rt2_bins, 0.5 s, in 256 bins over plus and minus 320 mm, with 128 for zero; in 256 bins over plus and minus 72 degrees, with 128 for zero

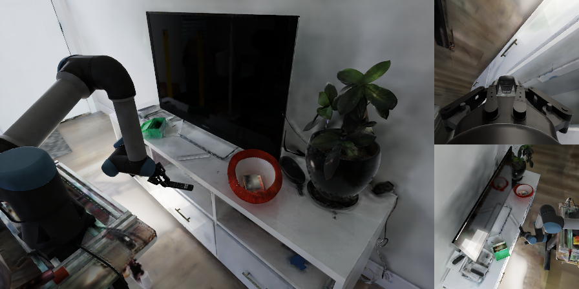R 509 87 94, 23 -54 -81, 93 37 1, 35. Camera -174 -625 882, 74 43 -53, 47 -88 -5

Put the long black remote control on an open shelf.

0 155 119 110 114 124 153 255
